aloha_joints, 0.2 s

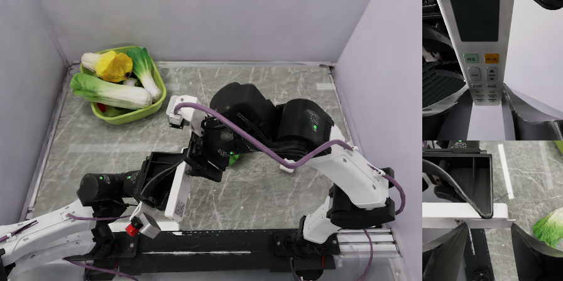R joints 71 91 129 -77 -4 -4, 95 28 416, 17 76 -63, 98 -20 2, 59. L joints -57 45 21 62 37 64, 87 45 399, -15 -86 50, -9 -49 -87, 35. Camera -186 11 961, 51 -3 -86, -2 -100 3
[-0.994, 0.778, 0.364, 1.083, 0.647, 1.116, 0.41, 1.244, 1.588, 2.247, -1.349, -0.078, -0.074, 0.69]

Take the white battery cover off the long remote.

[-0.995, 0.779, 0.369, 1.085, 0.652, 1.114, 0.00, 1.256, 1.588, 2.251, -1.350, -0.058, -0.068, 0.63]
